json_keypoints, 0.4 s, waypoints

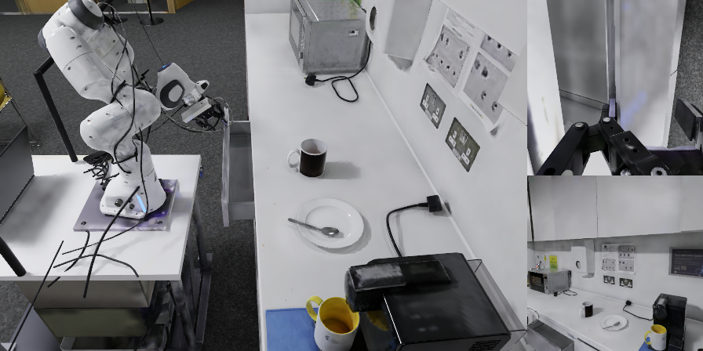R 235 409 -89, 56 4 -83, -83 -4 -56, 60. Camera 409 -950 819, 1 75 -66, 100 -1 0
{"arm": {"points": [167.9, 404.5, 11.0, 268.0, 410.6, -66.1, 201.4, 407.5, -111.0]}}

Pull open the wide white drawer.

{"arm": {"points": [99.3, 401.5, 7.4, 197.0, 405.6, -72.8, 129.1, 402.7, -115.6]}}
